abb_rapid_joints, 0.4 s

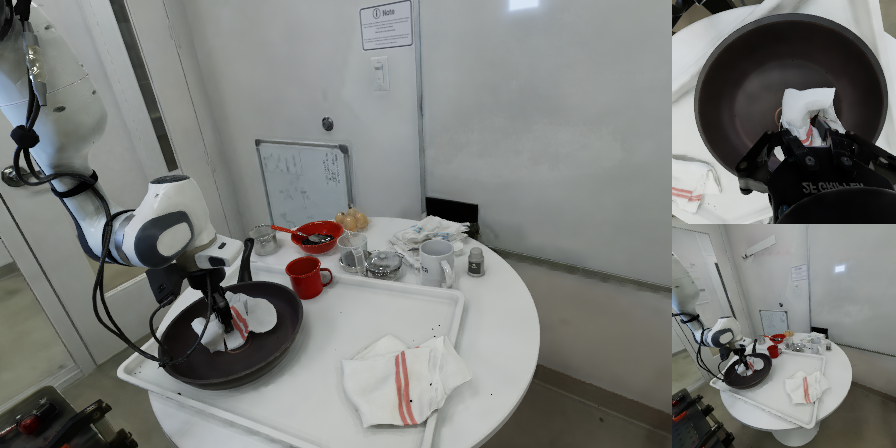R joints 16 33 -2 -135 4 170 33, 479 119 62, 2 1 -100, 37 93 1, 51. Camera 133 -518 589, 70 56 -44, 57 -81 -14
MoveAbsJ [16.2,33.1,-1.7,-135.3,4.4,170.1,33.0], vmax, fine, tool0;
g_MoveTo 51.0;

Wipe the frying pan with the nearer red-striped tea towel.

MoveAbsJ [8.4,32.3,-1.2,-138.4,3.9,171.1,25.9], vmax, fine, tool0;
g_MoveTo 13.4;
